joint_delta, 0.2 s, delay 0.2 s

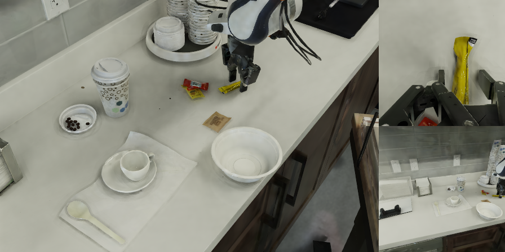R joints -20 18 -12 -136 6 153 -77, 427 -273 10, 0 0 -100, -65 76 0, 46. Camera 407 663 754, 12 -70 -70, -99 -16 0

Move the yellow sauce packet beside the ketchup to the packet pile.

R498499502500500500500466
